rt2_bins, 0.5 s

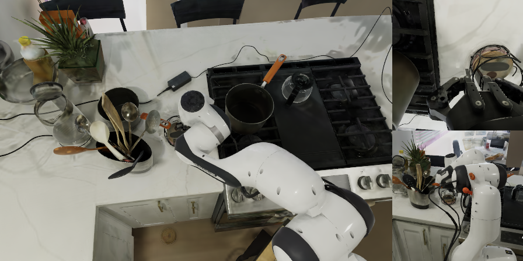R 650 -189 86, 17 -19 -97, 60 80 -5, 19. Camera 298 162 1031, 32 -33 -89, -72 -69 0

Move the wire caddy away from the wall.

0 129 127 128 149 154 135 204
